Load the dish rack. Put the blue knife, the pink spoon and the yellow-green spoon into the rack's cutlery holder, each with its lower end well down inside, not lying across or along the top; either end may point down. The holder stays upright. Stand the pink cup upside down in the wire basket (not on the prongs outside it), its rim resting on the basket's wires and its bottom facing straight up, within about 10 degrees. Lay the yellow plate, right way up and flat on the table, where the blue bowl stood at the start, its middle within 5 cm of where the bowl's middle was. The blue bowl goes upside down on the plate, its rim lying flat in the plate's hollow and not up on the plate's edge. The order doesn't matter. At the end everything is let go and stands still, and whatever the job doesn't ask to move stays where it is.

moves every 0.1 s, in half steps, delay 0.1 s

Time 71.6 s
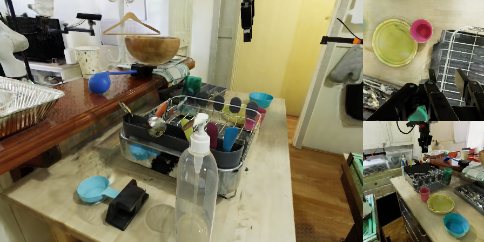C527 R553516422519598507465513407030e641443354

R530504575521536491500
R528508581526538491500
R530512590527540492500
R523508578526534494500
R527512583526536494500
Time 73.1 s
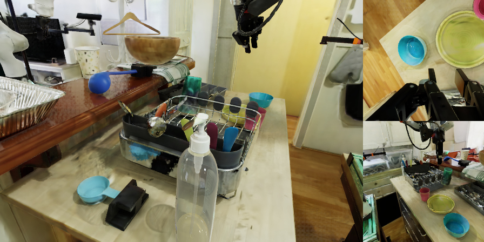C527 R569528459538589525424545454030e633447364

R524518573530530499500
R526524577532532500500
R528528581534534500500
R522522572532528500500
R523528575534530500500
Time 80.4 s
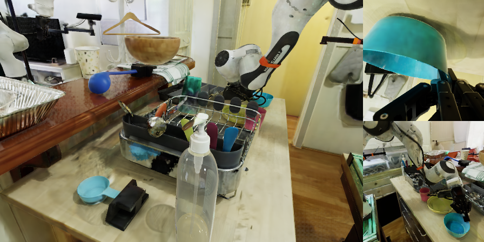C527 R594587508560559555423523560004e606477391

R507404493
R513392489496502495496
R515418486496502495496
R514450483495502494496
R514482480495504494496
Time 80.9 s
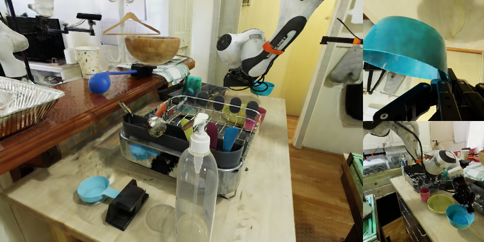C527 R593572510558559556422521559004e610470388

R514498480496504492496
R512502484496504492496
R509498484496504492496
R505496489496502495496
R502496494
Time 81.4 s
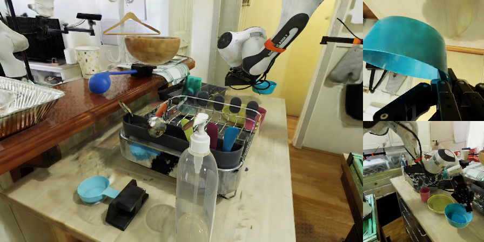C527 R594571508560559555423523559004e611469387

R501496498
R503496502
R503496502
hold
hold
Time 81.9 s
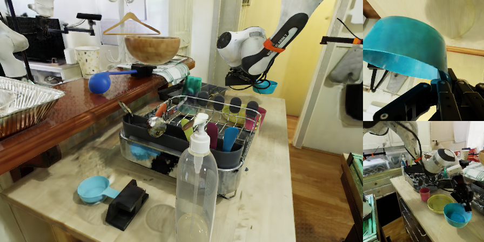C527 R595571507561558554423525559004e610469386

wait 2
R489480492492500514496
R482460484485500528496
R473454479478498541496
R472456478475496549496
R474470474474494550496
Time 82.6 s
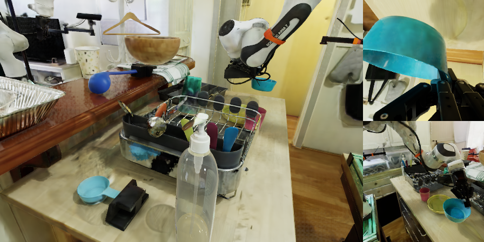C527 R592566505554569548422520559004e614465385

R475480470474494550496
R470490466474494550496
R468492465474496550496
R466494466474496550496
R466494468475496549496
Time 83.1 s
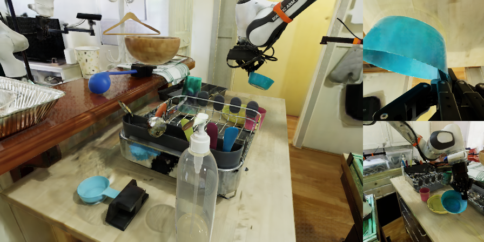C527 R586562500529589534417505555004e625457383

R468494470475496549496
R468496470476498547496
R469496471476498547496
R468496472478498548496
R470498474478500548496
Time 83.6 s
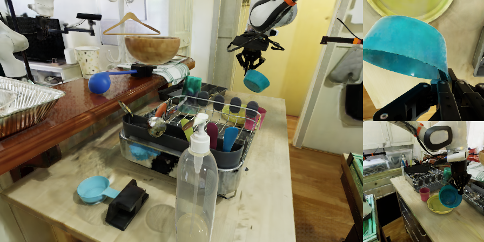C527 R579560493499599517417490554004e632454382

R471498475478500545496
R473500476478502545496
R475502473476502544496
R475504470473500545496
R476504471472500544496
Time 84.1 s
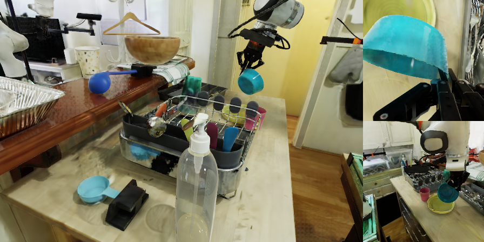C527 R572560487469595501422474556004e636454384

R475506473472500544496
R475510477470502542496
R475516480470502542496
R474522481469502544496
R473524486469500544496
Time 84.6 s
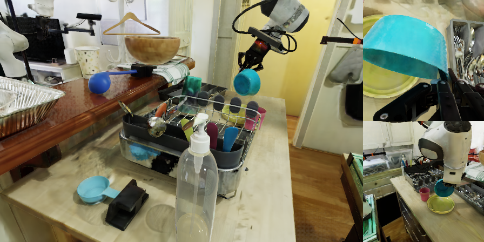C527 R566559479443581485430463561004e639455387

R474526489469500544496
R475526494469500544496
R475528497469502544496
R474530501468502546496
R478534504469500544496
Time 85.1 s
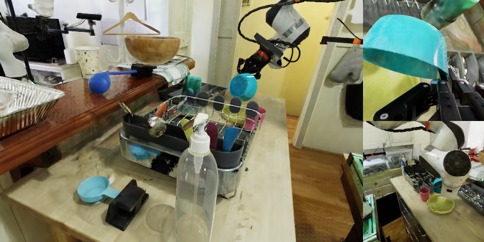C527 R560562472424558471441456567004e641460394

R485528511475500531496
R491530516480502525496
R493528520484502518496
R494526518484502516496
R496526517485502514496
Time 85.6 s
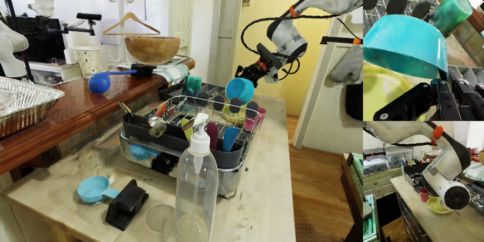C527 R557566470415539464448453572004e643467403

R498528516486502512496
R500528517486502512496
R501528516486502512496
R502524518487502511496
R503518520490502507496
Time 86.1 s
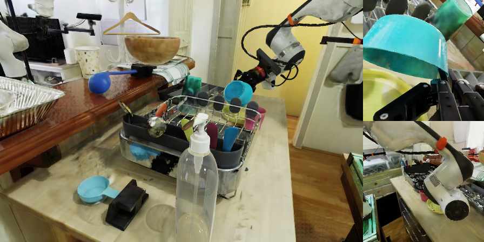C527 R555569469413531462451453574004e643471407

R505514521492502504496
R505510521493502503496
R506508519494502501496
R507510517493504500496
R507510515493502500496
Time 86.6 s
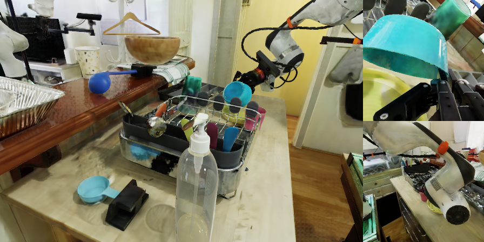C527 R555570470412528462452453574004e644473409

R505510511493502500496
R503506507
hold
hold
R499498494
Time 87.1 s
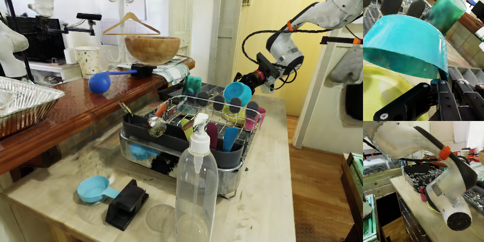C527 R556572472411526462454455576004e645476411

R502498494
R503500495
R503500495
R503500495
R502498497
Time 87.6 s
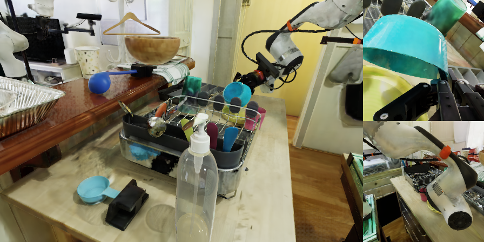C527 R556572472411526462454455576004e645476411

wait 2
R502524497
R502550497
R501564498
R500576500
R498566503
R494554508
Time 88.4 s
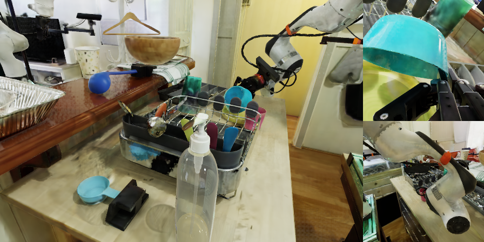C527 R557577470412526461453457577004e645478412

R506538516503506490496
R520528524501512481496
R530522526498516472496
R539516525494518467496
R542514517493518465514
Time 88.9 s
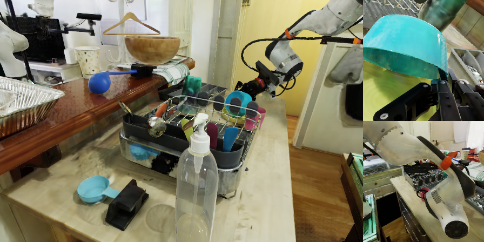C527 R560582473412532464453461580004e644479413

R542514510492520463512
R543518506492520463524
R542522503492520463516
R539528503491520464525
R538532505491520464519
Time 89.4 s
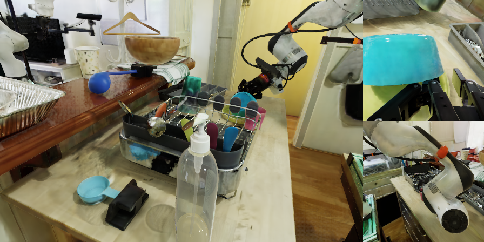C527 R567584477417547471456476586027e643474409

R529540508491520464523
R519546511491520464515
R514550512491520464525
R513552509491520464519
R517552507491520464523
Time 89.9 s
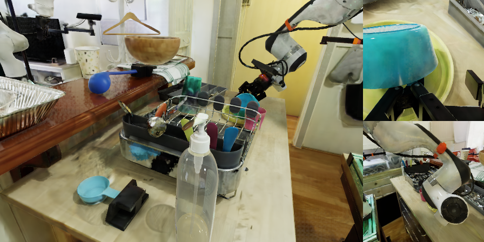C527 R571590480425561476463490592060e640472407

R521552505491520464515
R527540504494514474518
R529530504499508484511
R535516505501504491500
R541508507502504494500
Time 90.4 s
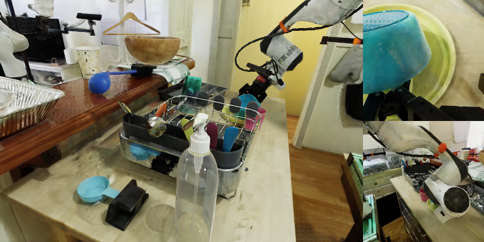C527 R574595482433571479469500595085e636472405

R546486508
R549462508
R550428506
R552400503
R538420498
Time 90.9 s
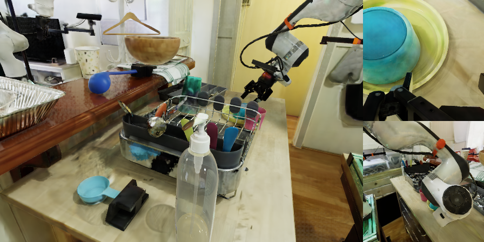C527 R582590486435574480471500596084e638470404

R524450490
R512484484
R505504479
R502510480
R502508484
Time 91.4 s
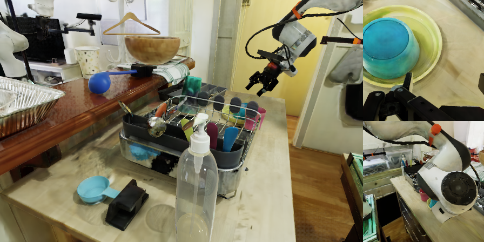C527 R585581487435573481471499596084e641465401

R501504488
R500500493
R498498496
R498496499
hold
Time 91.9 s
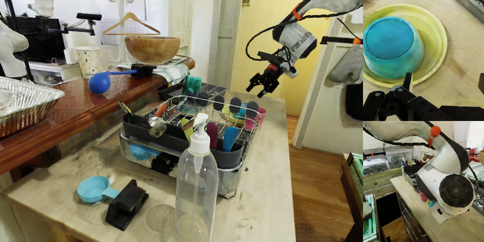C527 R586582485435573480471501596084e641465401

hold
hold
hold
hold
R499488474501488498500
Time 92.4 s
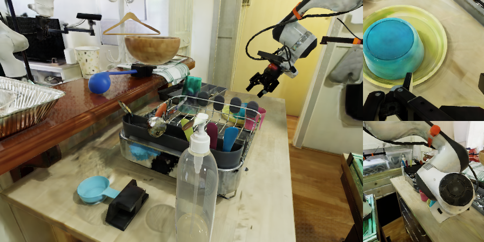C527 R585582485435573480471500596084e641464400

R495474448502478497500
R493464431503474495500
R491456420503468495500
R490454410503464495500
R492460418503466495500
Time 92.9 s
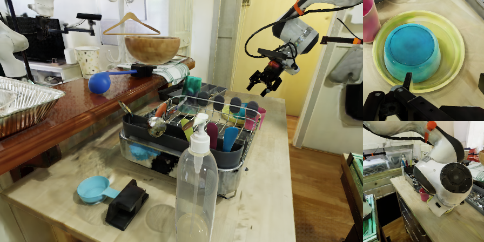C527 R585578475440575472457500590084e641461396

R493464417502464497500
R493466414502462497500
R491470423501466498500
R491472420501466498500
R490476421500466500500
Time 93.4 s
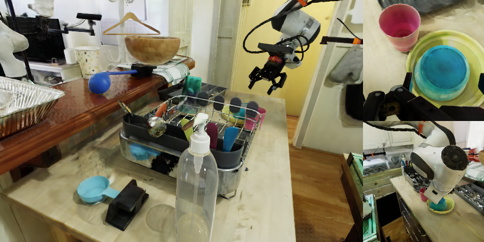C527 R583571460450576459437500578084e641456389

R491478427500468500500
R494484447500476500500
R494494457499480502500
R494502464499482502500
R493508468499482502500
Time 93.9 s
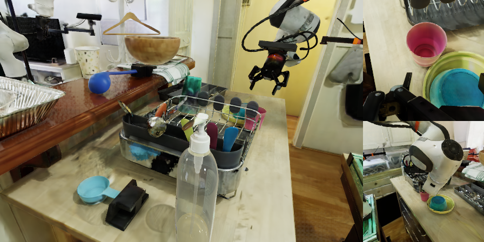C527 R582568448458576450424501565084e641453384

R491508474499484502500
R491506479499486502500
R490506483499488502500
R492506484499490502500
R493508485499490502500
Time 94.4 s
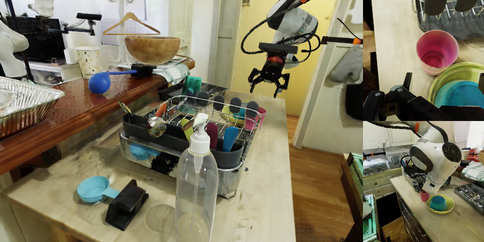C527 R581569442461574446419500558084e640453384

R492508487500490500500
R493506493500494500500
R493504500
R495502504
R497502505
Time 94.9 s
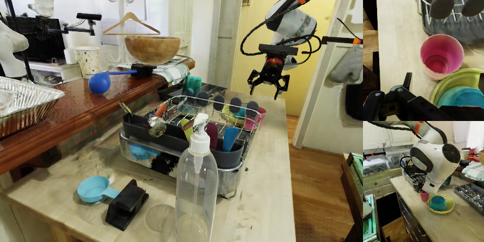C527 R580570440463574444416500555084e640453384

R495502507
R495502507
R495502507
R495502507
R497502508
R497502508
R499502509
R498502506
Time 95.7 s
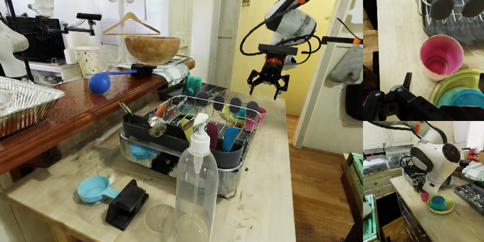C527 R580570440463574444416500554084e639453384

R498502506
R498502503
hold
hold
hold
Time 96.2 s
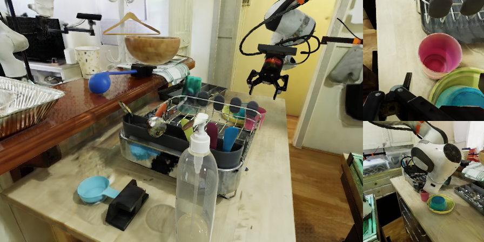C527 R580570441464574444416500554084e639453384

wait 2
R494522488
R483546478
R474568464
R465582453
R461578445
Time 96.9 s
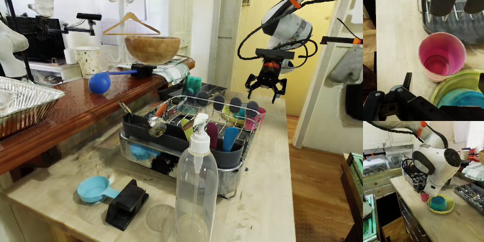C527 R578575438465574442415502553084e637455386

R460566442
R469546454503504502500
R477532464505504503500
R485518480505506503500
R491510489505506503500
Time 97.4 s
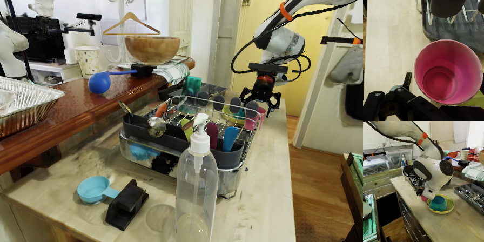C527 R572586430466574441415503552084e633457387

R496506492504506505500
R496504495504506505500
R496504495505506503500
R499504494505506503500
R500502493503504502460
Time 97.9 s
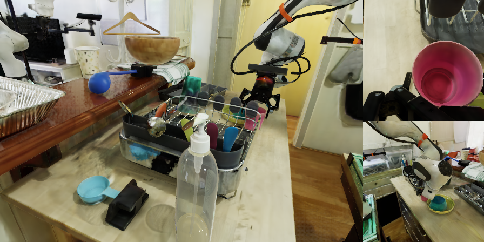C527 R572587429465574442415502553084e633457387

R500498493502502501460
R501494496502502501460
R501490498502500501460
R503492500500500500460
R502496501500500500460
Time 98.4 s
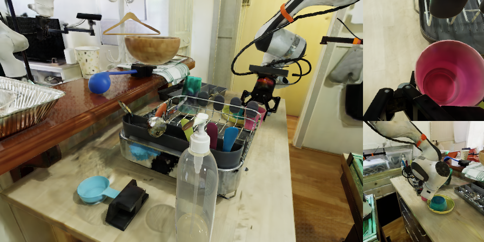C527 R571587429464574444416500554072e634456386

R502498501500500500460
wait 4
R500486500
R500470500
R500436500
R501406498
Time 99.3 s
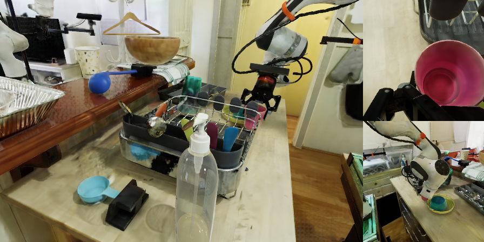C527 R571585429463575444416499554072e635455385

R503382495
R508372496
R512406496496500495490
R514444498496500495490
R513478499495500494490
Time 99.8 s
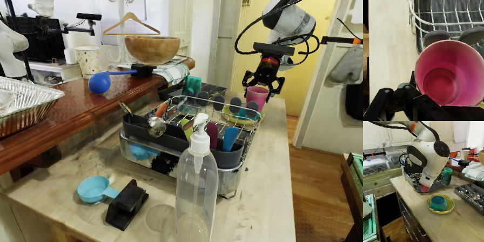C527 R570567429461574445416497555072e639449376

R514498498495498494490
R512504496495498494490
R511504498496498492490
R507502500496498495490
R503502502
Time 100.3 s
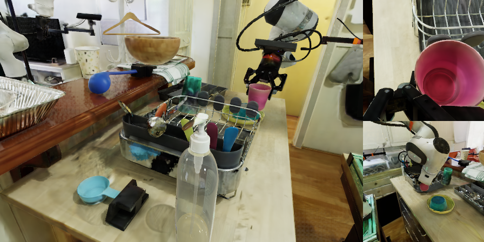C527 R572565428462574444416498555072e640449375

R498502503
R495502507
R494500505
R494500505
R495500504
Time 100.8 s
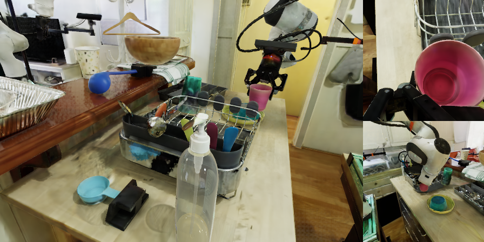C527 R572565428463574444416500554072e640449376

hold
hold
hold
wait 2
R509488509509492509490
R514478518517482517490
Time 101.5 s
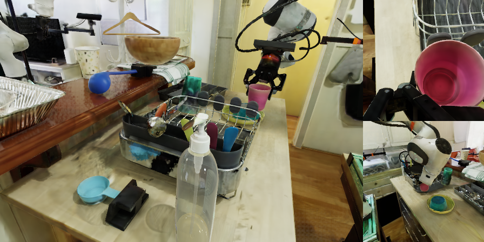C527 R572566429464574444416500554072e639449376

R521474529526472526490
R529472535530468531490
R533478540533466533490
R536486543533466533490
R539494545536464533490
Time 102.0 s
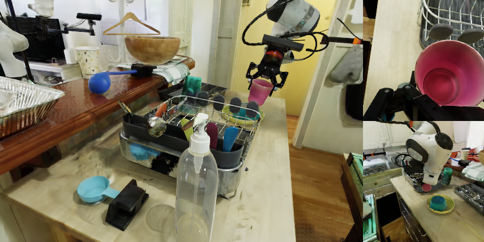C527 R575563435462576447410481538072e641449375

R538500547537464531490
R536504550537464531490
R533506550538464529490
R535510552538464529490
R533514553538464529490
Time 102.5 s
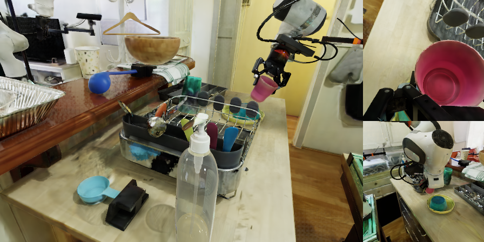C527 R581563443459578453410459512072e643449376

R532518555539464528490
R531520556539464528490
R528522557539464528490
R528522557539464528490
R525524557539464528490
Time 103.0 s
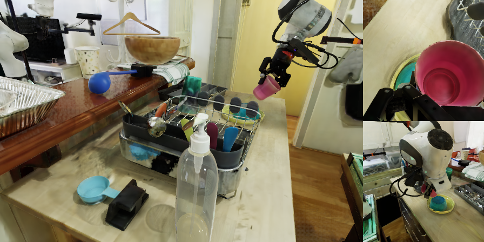C527 R588565451456580460418446481072e644449378

R524524559539466528490
R523524558541466529490
R523522561541466529490
R524522559542466527490
R524524559541466525490
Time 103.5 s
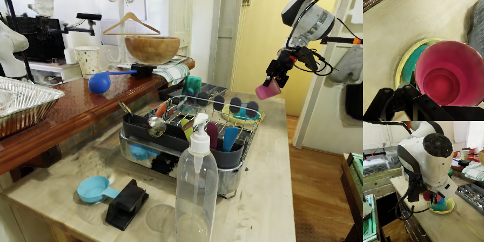C527 R594568459453582466434442452072e645451381

R524524559541466525490
R522526559541464525490
R523526561543464523490
R523526561543464523490
R523528561544466521490
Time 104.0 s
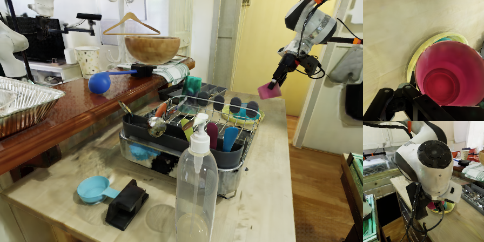C527 R599572467450582473456449426072e646453385

R523528561544466521490
R523528561544466521490
R524528559545466520490
R523530561545466520490
R522532559546466518490
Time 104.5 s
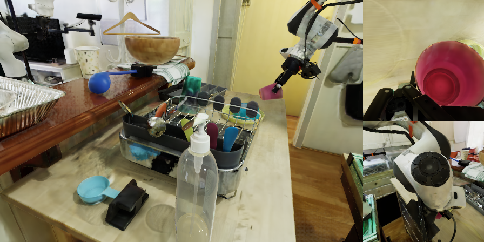C527 R605577475447582480480464409072e647455390

R520534558546466518490
R521534557547464516490
R521540554543470516490
R517540552535476513490
R514540546529484511490
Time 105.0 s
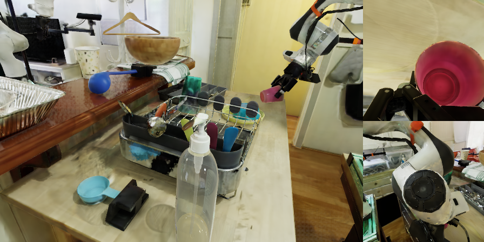C527 R609583482443581486504486401072e649459395

R510534541526488509490
R508528537521490508490
R504518530517494507490
R501516526514498505490
R499516522511500505490
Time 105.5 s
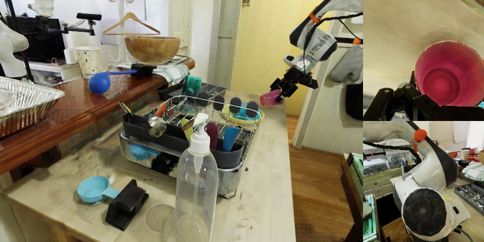C527 R612588486442581488513495401072e649462399

R499520519511502505490
R497518518509502504490
R500516517509504504490
R500514517509504504490
R500510517509504504514
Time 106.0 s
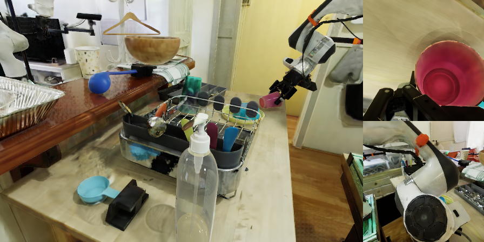C527 R612591486442581488514495401072e649464401

R500506517509504504513
R500504517509502504513
R500502517509502504508
R500502517509502504500
R500502514509504504500
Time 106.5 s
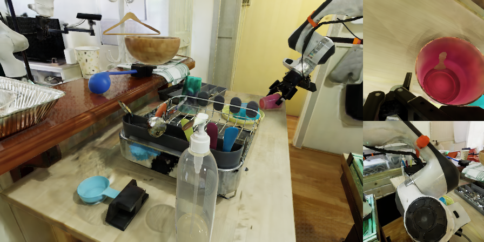C527 R611592487442580489514496401084e649464401

R501504513508504503500
R501504506
hold
R501500496
R499500494
